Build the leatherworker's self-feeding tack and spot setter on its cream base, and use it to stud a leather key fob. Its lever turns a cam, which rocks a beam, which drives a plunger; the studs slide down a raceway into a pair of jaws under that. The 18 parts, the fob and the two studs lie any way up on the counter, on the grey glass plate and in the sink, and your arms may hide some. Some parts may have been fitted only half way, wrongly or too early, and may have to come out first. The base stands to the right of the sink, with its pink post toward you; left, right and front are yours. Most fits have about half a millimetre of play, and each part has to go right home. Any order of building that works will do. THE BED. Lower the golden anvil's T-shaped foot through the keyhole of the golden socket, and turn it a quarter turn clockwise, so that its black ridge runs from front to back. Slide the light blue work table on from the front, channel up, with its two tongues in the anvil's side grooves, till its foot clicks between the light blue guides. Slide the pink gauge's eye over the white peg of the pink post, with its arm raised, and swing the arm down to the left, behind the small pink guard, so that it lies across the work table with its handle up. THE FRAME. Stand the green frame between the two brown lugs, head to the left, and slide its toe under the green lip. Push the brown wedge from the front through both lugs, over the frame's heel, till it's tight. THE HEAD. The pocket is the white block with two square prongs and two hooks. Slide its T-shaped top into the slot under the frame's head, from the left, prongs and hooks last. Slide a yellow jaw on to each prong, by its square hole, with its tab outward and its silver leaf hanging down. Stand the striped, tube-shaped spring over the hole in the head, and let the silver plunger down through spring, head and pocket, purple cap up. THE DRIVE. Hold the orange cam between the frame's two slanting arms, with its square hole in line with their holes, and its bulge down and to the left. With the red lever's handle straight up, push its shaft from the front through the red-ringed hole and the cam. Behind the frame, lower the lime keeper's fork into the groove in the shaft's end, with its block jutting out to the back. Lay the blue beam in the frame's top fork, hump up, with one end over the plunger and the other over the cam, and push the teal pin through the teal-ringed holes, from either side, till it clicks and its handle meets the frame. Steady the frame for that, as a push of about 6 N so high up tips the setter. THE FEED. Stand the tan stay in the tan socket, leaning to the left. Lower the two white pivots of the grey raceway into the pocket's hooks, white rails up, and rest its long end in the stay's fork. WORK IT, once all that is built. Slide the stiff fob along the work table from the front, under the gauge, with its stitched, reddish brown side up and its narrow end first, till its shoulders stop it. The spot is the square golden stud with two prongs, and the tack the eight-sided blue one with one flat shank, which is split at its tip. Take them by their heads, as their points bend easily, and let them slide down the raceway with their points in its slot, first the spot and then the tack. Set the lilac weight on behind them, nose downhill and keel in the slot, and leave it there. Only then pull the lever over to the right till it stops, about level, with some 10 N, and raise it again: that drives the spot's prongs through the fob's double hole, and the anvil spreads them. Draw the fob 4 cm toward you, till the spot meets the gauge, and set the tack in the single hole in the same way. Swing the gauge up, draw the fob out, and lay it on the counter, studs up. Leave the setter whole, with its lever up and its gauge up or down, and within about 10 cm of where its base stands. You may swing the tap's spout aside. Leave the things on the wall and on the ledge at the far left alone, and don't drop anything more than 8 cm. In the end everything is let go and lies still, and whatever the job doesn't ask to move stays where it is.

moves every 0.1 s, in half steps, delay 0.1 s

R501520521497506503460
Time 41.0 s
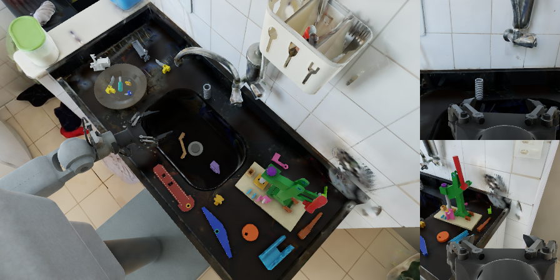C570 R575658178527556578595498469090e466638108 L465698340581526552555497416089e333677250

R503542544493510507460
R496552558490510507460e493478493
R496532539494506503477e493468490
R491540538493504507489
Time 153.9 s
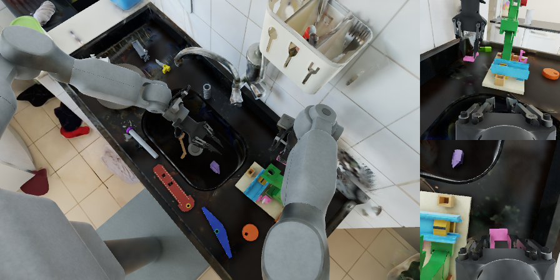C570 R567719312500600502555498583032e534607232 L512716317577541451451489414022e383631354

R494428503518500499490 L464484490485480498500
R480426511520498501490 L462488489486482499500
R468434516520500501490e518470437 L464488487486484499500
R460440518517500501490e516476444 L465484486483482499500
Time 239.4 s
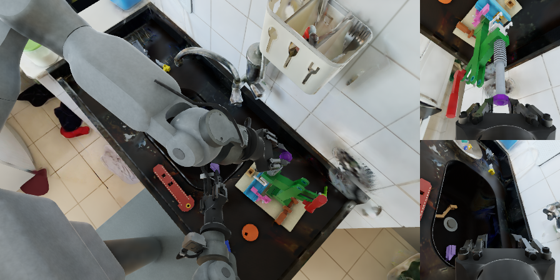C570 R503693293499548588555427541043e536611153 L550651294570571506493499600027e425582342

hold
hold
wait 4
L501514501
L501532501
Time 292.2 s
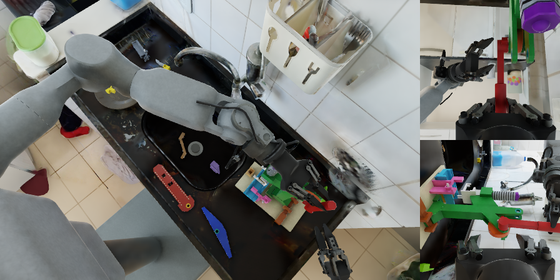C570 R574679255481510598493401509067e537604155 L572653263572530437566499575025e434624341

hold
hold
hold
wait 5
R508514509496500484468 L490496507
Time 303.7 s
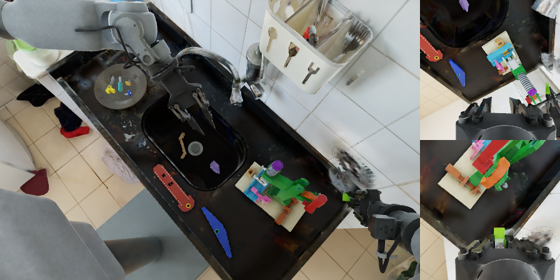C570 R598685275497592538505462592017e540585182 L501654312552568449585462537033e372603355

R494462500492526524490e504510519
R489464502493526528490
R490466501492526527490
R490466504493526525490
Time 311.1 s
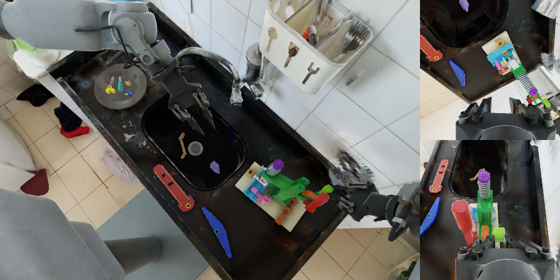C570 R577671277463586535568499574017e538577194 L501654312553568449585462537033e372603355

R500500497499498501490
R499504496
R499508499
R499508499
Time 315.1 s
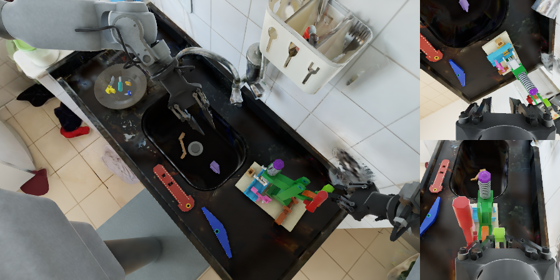C570 R577671277462586535567499575017e537575198 L501654312553568449585462537033e372603355

R501504499
R500498500
R500502497
R499506496
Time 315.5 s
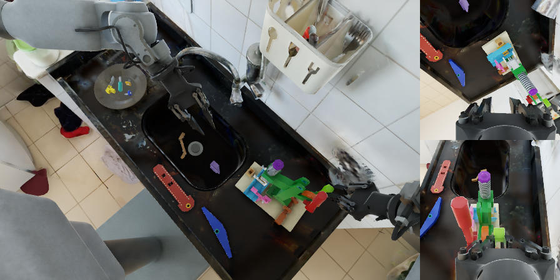C570 R577671277461586534567500574017e537576198 L501654312553568449585462537033e372603355

R499506499
R497506500
R499506501
R500506503
R501506501
R503506500
R504506499
R503506497e498498510
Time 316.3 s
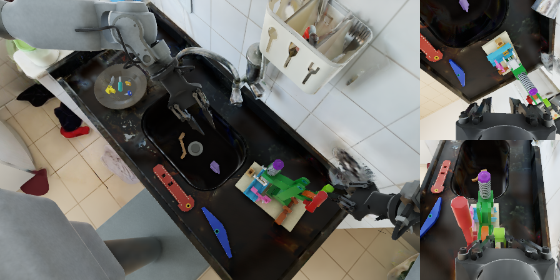C570 R577671277461586534567500575017e537576199 L501654312553568449585462537033e372603355

R502506496e497494508
R500506494
R499506496
R497506497
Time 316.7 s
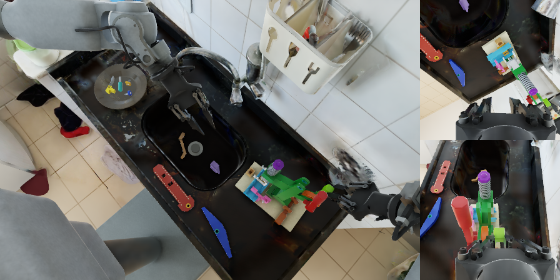C570 R577671277461586534567500575017e537575199 L501654312553568449585462537033e372603355

R499510496
R499514496
R499518496
R500522497
R500526497
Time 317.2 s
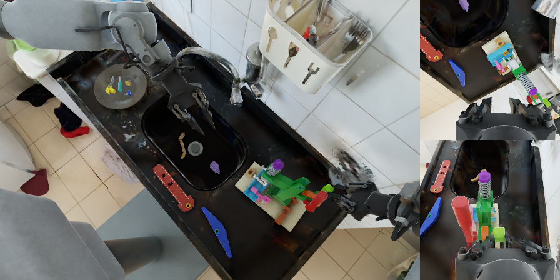C570 R577671277462586535566500575017e537575199 L501654312553568449585462537033e372603355

R500530497
R499530496
R496530493
R495528491
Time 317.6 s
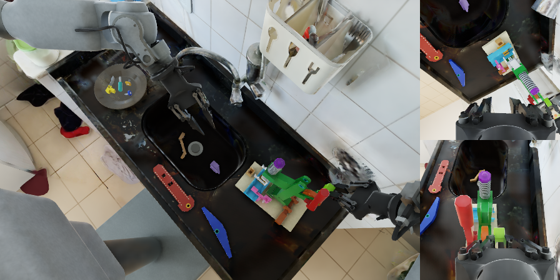C570 R578671278462585536567498575017e537575199 L501654312553568449585462537033e372603355

R495526491
R493526490
R493526490
R495526491
R495526491
R493526490
R493526490
R495526491
R495526491
R493526490
R493526490
R495526491
R495526491
R493526490
R495522491
R496516493
R496512493
R500508497
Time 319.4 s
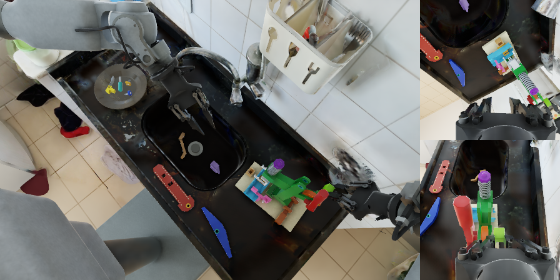C570 R577671277462586535566499575017e537575200 L501654312553568449585462537033e372603355

R501504499
R504498502
R503502500
R500506497
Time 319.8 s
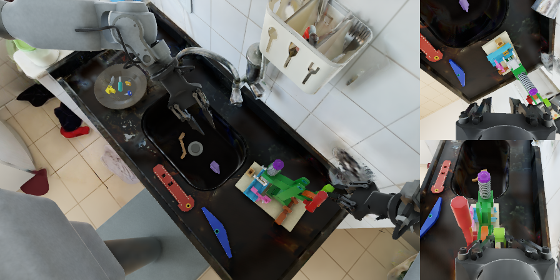C570 R577671277461586534566501575017e537575200 L501654312553568449585462537033e372603355

R500506500
R500506503
R501506504
R503506506
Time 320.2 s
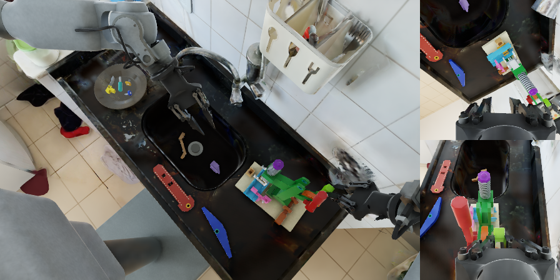C570 R577671277461586534566501575017e537575200 L501654312553568449585462537033e372603355

R504506504
R506506503
R506506500
R504506499
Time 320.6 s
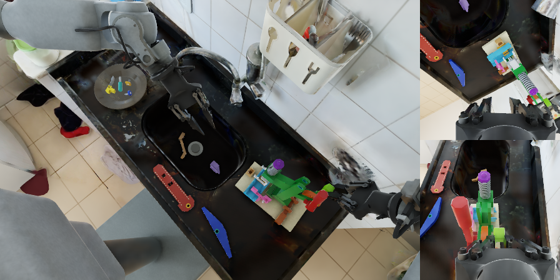C570 R577671277461586534566501575017e537576200 L501654312553568449585462537033e372603355

R503506497
R502506496
R500506497
R499506499
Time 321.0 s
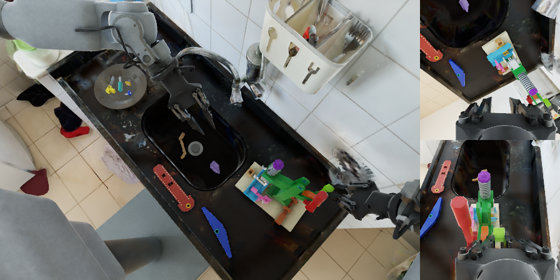C570 R577671277461586534566501575017e537576200 L501654312553568449585462537033e372603355

R501510499e498498510
R501516499e500502511
R501520499
R501524499
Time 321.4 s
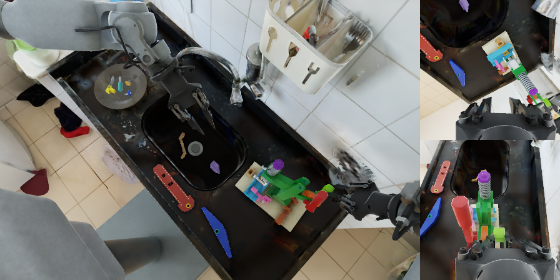C570 R577671277461585534566500575017e536575201 L501654312553568449585462537033e372603355

R501528499
R500532497
R499532496
R496532493
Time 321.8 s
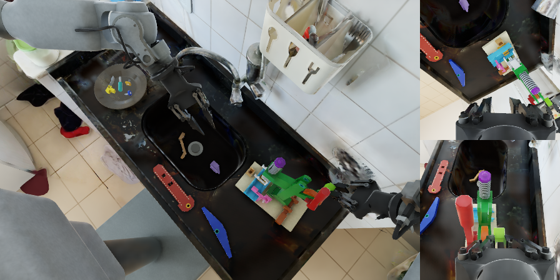C570 R578671278462585536567498575017e536575201 L501654312553568449585462537033e372603355

R495528491
R493524490
R493524490
R493526490
R493526490
R493526490
R493526490
R493526490
R493526490
R493524490
R493524490
R493526490
R493526490
R493526490
R493524490
R493522490
R493518490
R493514490
R495510491
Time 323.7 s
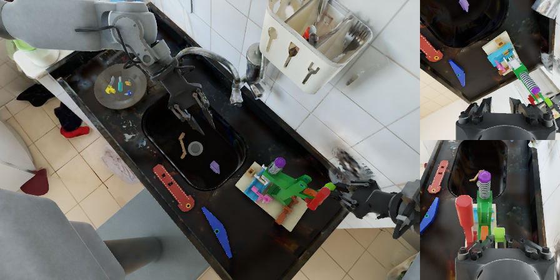C570 R578671278462585535567499575017e536575201 L501654312553568449585462537033e372603355

R497506494
R499502496
R501498499
R503494500
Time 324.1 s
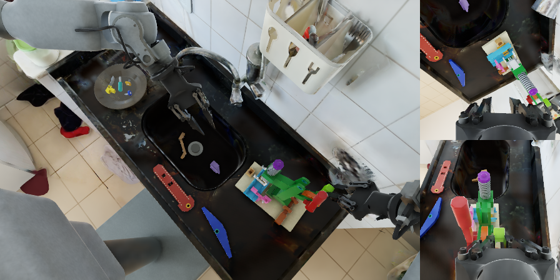C570 R577671277461586534566501575017e536575201 L501654312553568449585462537033e372603355

R503492500
R503488500
R501490501
R501492501
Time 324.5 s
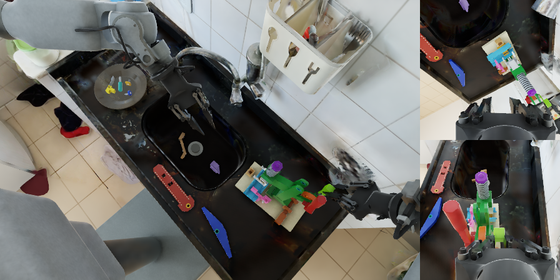C570 R577670277461586534567501574017e536574201 L501654312553568449585462537033e372603355

R501494501
R503494500
R503496500
R501496501
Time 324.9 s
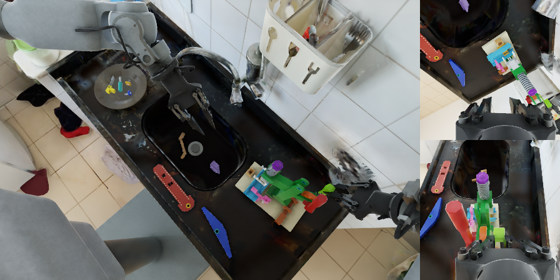C570 R578670277461586534567501574017e536574201 L501654312553568449585462537033e372603355

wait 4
R499496499
R499494499
R497494497503500500490
R497496497
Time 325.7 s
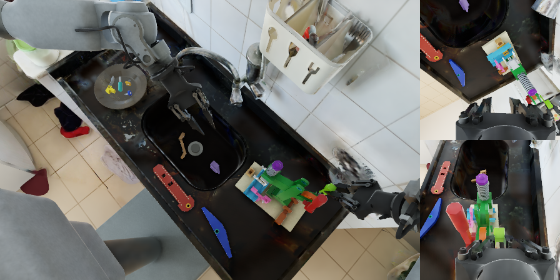C570 R577668277462586534567500575017e536574201 L501654312553568449585462537033e372603355

R497500494
R497504494
R496506493
R496504493
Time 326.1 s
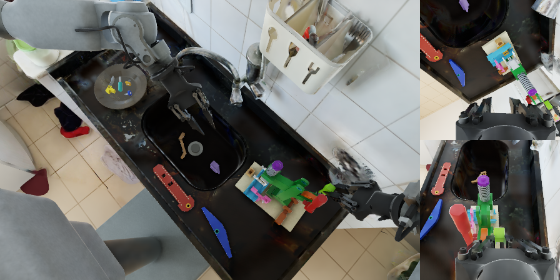C570 R577668277461585535567500574017e536573199 L501654312553568449585462537033e372603355

R499508493
R500512494
R502510496
R499508496
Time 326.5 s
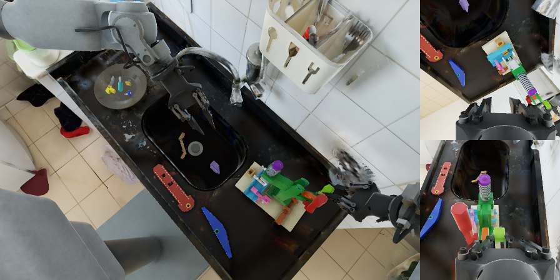C570 R576669276462585535567499574017e536573199 L501654312553568449585462537033e372603355

R500504497
R500504497
R500504497
R500504497
R500502497
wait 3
R501502499
R501502499499502499490
R503504500
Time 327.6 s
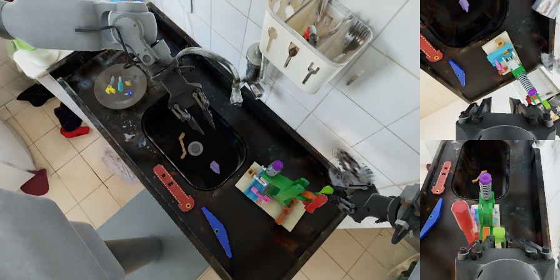C570 R576670276462586535567500574017e536573199 L501654312553568449585462537033e372603355

R500504500
R501506501
R500508500
R500508500
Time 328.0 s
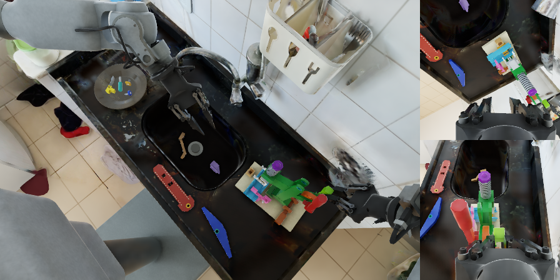C570 R576671276462586535567500574017e536573199 L501654312553568449585462537033e372603355

R500508500
R500506500
R500506500
hold
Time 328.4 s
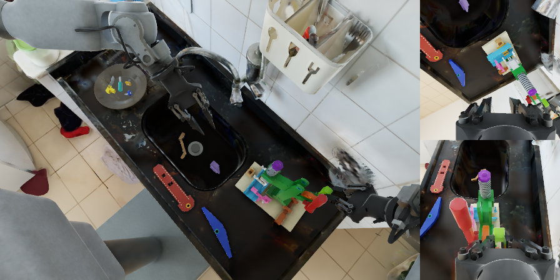C570 R576671276462586535567500574018e536573199 L501654312553568449585462537033e372603355

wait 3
R500504500
R500506500
R500508500
R500508500
R500508500
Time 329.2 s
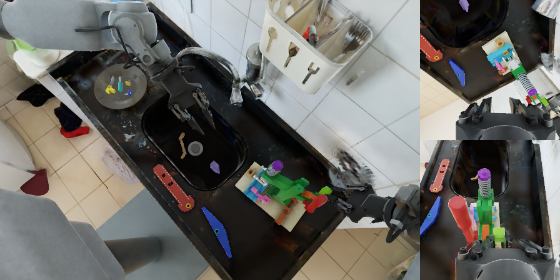C570 R576673276462586535567500574018e536574199 L501654312553568449585462537033e372603355

R501508499
R500506500
hold
hold
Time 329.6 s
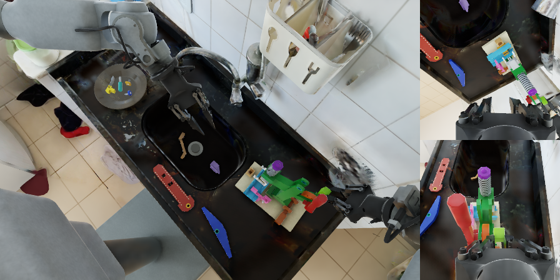C570 R576674276462586535567500574018e536574199 L501654312553568449585462537033e372603355

hold
hold
R500500500497500500514
R500500500497500500514
R499500499500498500512
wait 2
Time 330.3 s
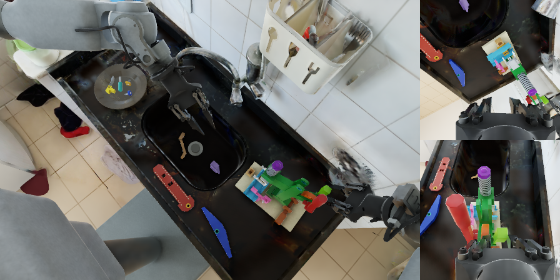C570 R576674276462586534567500574030e536574200 L501654312553568449585462537033e372603355

hold
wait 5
R507488496
R512476492
R522456488
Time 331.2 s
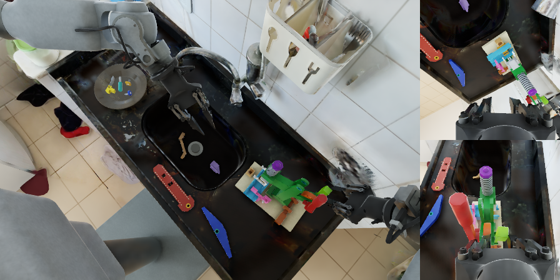C570 R577673275462586533567501575030e536574199 L501654312553568449585462537033e372603355

R526440484
R514472465501504499500
R498512450501508499500
R483534437500508500500
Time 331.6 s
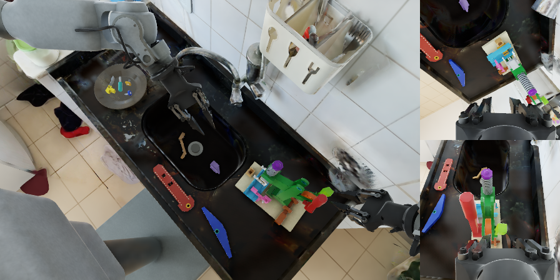C570 R580667269463586534568500574030e535572195 L501654312553568449585462537033e372603355

R467532444500508500500
R454528453503508500500
R449526457501508501500
R446530463501508501500
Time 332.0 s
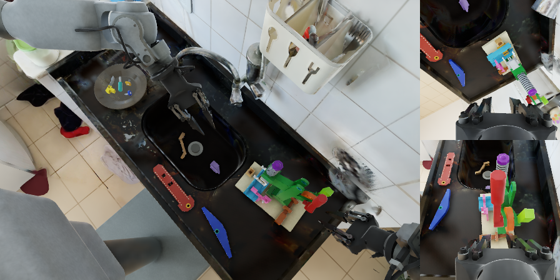C570 R574674259466587536572500570030e533567183 L501654312553568449585462537033e372603355

R443534471501508501500
R437536474501508501500
R441538475500508500500e488508432
R440540477500506500500e490520427
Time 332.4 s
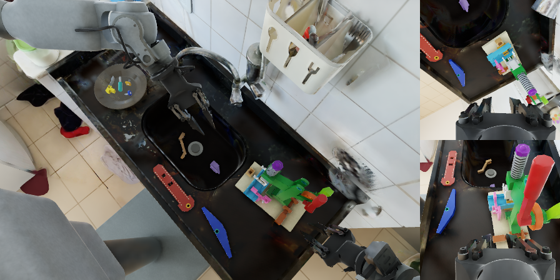C570 R563682252468587538576500565030e530565173 L501654312553568449585462537033e372603355

R441536484504506502500
R443538482504508502500
R444544478501508501500
R441544478501506501500e491538435
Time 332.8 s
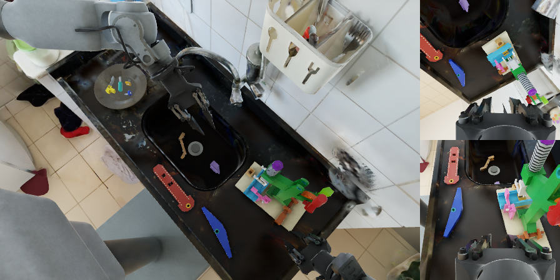C570 R553690248470587540579499561030e528568161 L501654312553568449585462537033e372603355

R444546481501506501500e493552428
R444544492504508502500
R445546491503508500500
R445550488501508501500e492550450
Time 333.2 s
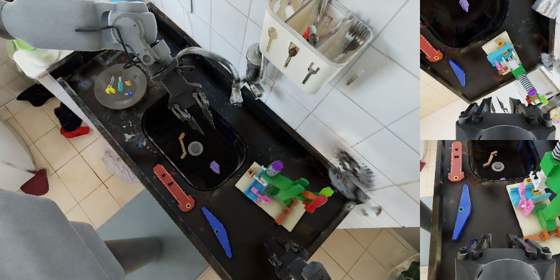C570 R543700244473587541582498557030e527576151 L501654312553568449585462537033e372603355

R445552488501508501500e494562446
R446550498504510502500
R441546501503508503500
R438546498
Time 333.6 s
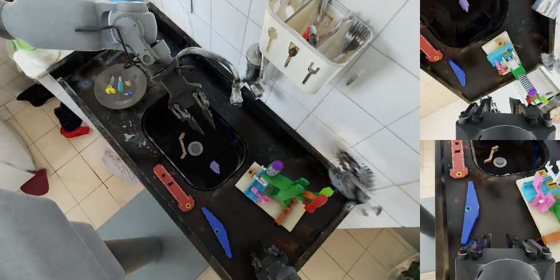C570 R533710242476587543585497552030e526584143 L501654312553568449585462537033e372603355

R439542496501504501500e497546473
R458528496e494542473
R462516506
R470514509
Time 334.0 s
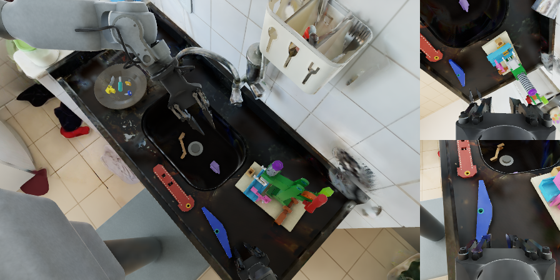C570 R524717241476587544586498551030e525591139 L501654312553568449585462537033e372603355

R467516506
R472514505
R479510503e496528487
R481508504e494530484
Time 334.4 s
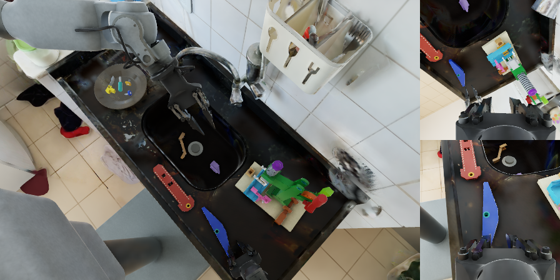C570 R519720242477587544586498551030e525594139 L501654312553568449585462537033e372603355

R484506506
R487506504
R489506502
R489506502
